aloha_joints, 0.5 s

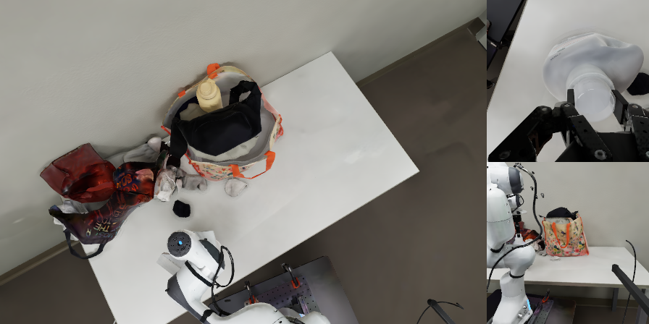R joints 17 -12 8 -127 1 114 81, 434 207 293, -1 0 -100, 84 54 -1, 46. Camera 347 59 1599, 24 -10 -97, -39 -92 0
[0.293, -0.210, 0.147, -2.211, 0.022, 1.982, 1.411, 0.52]

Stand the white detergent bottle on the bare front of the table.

[0.285, -0.210, 0.158, -2.213, 0.022, 1.991, 1.413, 0.06]
